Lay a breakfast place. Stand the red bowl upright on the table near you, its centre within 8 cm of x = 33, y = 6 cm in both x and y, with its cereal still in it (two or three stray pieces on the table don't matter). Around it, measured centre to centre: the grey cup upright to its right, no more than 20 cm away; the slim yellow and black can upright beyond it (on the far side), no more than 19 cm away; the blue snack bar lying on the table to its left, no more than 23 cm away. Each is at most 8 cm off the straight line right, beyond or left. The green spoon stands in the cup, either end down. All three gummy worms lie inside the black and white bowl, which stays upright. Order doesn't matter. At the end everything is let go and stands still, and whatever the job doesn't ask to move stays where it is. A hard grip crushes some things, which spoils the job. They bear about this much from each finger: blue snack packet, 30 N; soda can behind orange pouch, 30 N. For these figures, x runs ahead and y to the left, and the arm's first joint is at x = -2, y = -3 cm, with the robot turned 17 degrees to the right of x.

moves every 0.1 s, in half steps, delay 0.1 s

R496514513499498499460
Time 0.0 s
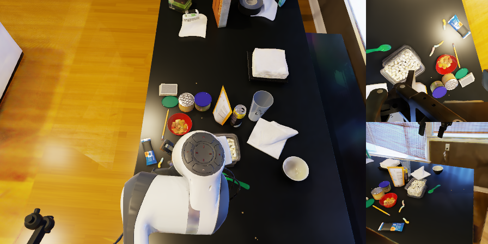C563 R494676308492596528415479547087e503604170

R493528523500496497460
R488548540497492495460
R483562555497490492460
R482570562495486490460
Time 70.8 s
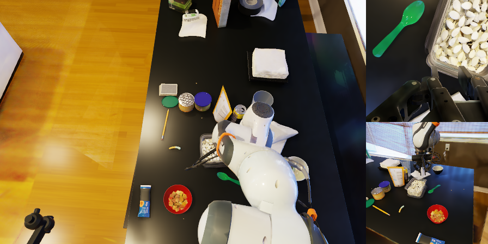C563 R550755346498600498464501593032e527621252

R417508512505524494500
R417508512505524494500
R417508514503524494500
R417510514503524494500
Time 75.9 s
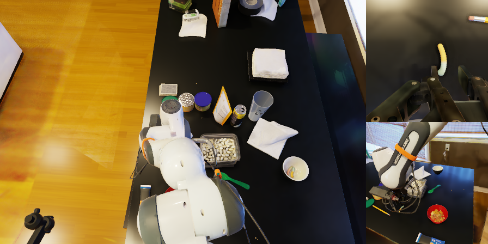C563 R484774360501600500504500600032e499638266

R495544506501494501500
R493534507501494501500
R493526507
R492522506
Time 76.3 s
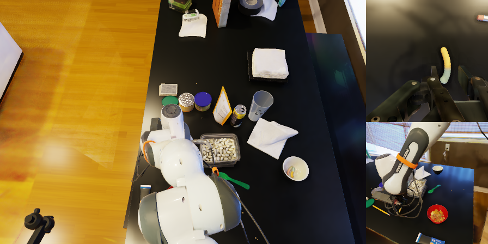C563 R484780360501600500504500600032e498642268

R493520505
R493520505
R493522505
R493518505
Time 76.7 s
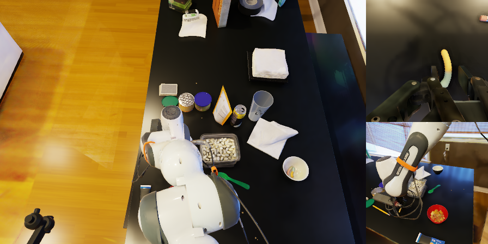C563 R484783360501600500503500600032e498644269

R493512505
R493508505
R493504505
R495502503
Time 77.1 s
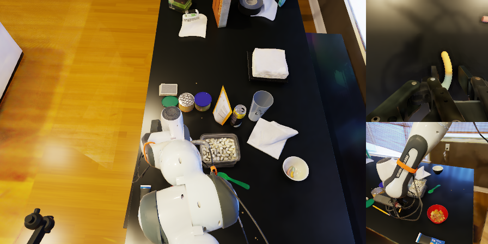C563 R484784360501600500503500600032e498645269

hold
R500502500499500501468
R501502499499500501468
R501500499499500501471
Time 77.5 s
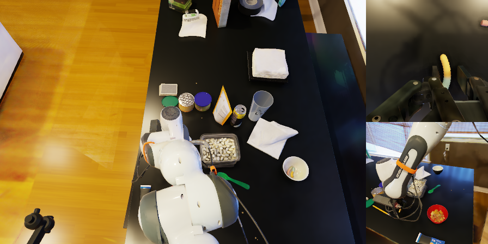C563 R483785361500600500501500600024e498645270

R501500499500500500480
R501498499500500500486
R500498500500500500487
R500498500500500500486
R501498499500500500486
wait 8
R500488497
R500476497
R508450494
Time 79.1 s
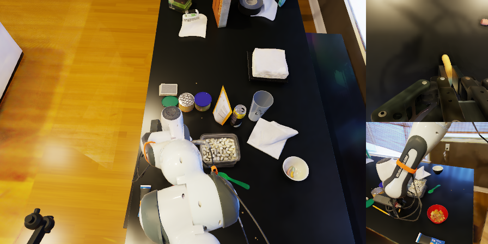C563 R483785361500600500501500600012e498645270

R516426488
R528410474
R540402461
R548402452
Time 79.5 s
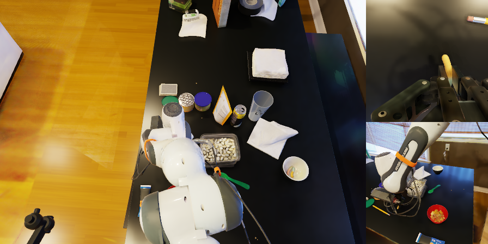C563 R485775362499600502501498600012e500639267

R552404448494500497490
R561414444494500497490
R566422444494500497490
R578436446
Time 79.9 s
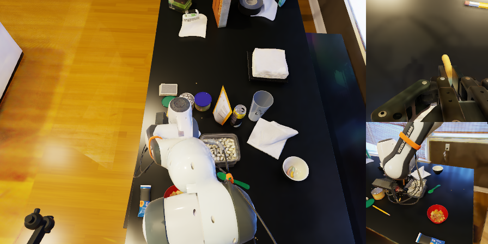C563 R492764359499600502501498600012e503631262

R585446447
R592456448
R594464450
R594472452
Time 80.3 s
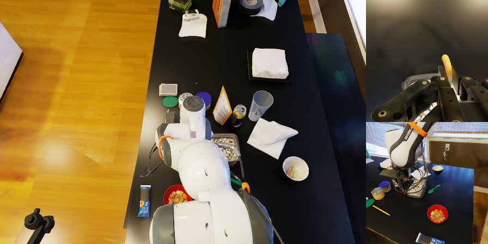C563 R505757355500600501501499600012e509624256

R594476455
R591482458
R591486461
R592488464
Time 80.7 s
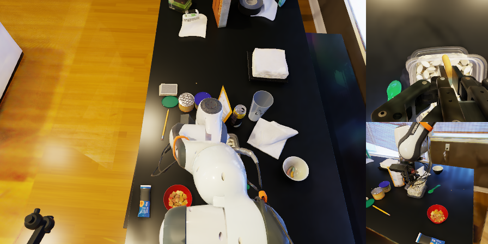C563 R518755351500600501501499600012e513621254

R592492467
R592494467
R592496470
R590496471
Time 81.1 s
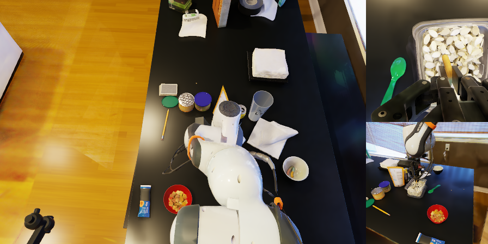C563 R532755348500600500501500600012e517620253

R589496473
R591498474
R591498474
R591500477
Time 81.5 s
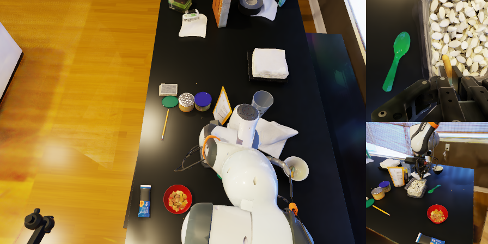C563 R546756345500600499501501600012e522620252

R591502477
R591504479
R592506481
R593508484
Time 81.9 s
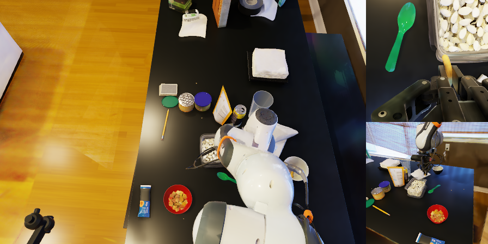C563 R561755340499600499501501600012e527620251

R596510486
R597510490
R597512493
R599512495
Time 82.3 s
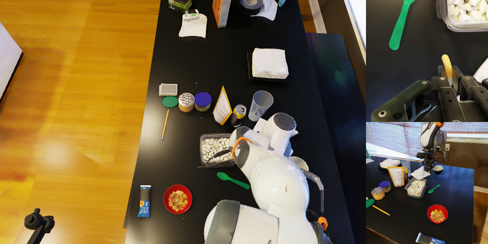C563 R575756337499600500501500600012e532621251

R599512495
R599512495
R599514492
R597514490
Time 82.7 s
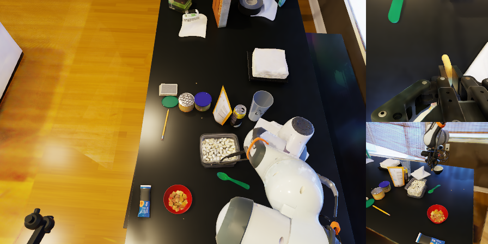C563 R589757335500600501501499600012e538624251

R596516489
R596518489
R596520492
R596524492
